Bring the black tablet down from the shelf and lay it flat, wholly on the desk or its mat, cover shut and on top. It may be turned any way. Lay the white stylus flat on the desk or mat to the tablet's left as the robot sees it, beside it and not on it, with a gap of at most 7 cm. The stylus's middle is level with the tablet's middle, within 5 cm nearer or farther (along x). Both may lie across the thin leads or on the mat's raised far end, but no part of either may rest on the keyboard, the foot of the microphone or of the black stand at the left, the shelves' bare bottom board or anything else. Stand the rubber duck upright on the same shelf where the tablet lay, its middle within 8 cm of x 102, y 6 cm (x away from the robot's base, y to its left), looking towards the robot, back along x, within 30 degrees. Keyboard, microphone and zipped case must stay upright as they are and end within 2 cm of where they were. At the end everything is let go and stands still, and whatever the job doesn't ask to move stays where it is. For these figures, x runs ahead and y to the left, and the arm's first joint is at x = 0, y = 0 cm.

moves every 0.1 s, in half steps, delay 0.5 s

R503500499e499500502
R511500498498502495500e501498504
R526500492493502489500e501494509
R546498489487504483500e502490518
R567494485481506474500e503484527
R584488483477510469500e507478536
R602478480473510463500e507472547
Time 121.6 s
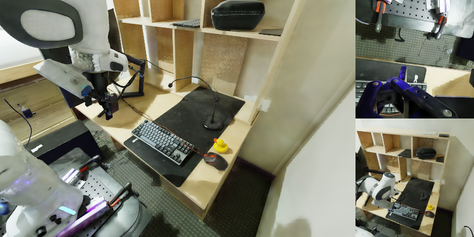C540 R428574352472596503416474547088e362496266

R619470480471512456500e510468556
R631460482468510451500e512464563
R642448488468510446500e516462569
R648436494467508444500e521462575
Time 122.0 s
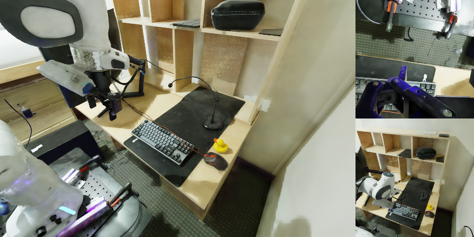C540 R434575350480598498414483549088e362496267

R655424505468506440500e525460581
R659412519469504436500e530462584
R657402535470500434500e533462588
R655394554470494433500e539464590
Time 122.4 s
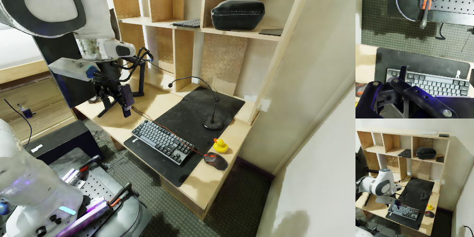C540 R450572347502599486415509552088e363493272

R650388573475490432500e543468591
R645386595477484433500e546470592
R635386617481480434500e551474592
R622388637482474435500e555478591
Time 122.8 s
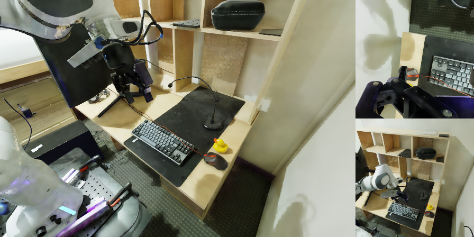C540 R471561347533590471424543549088e365489281

R608394658486468438500e560482591
R594402674491462442500e563486587
R581414689493456447500e564490584
R565426698494452451500e567494582
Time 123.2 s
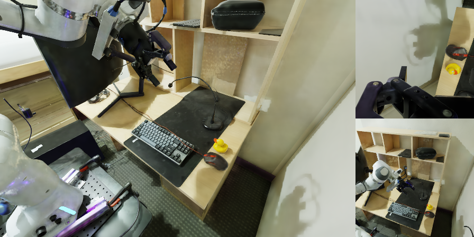C540 R489547355561571465440570538088e368485290

R549440706496450456500e570498579
R533454710499448461500e573500576
R518468710498446468500e575504570
R507480706501444473500e576508567
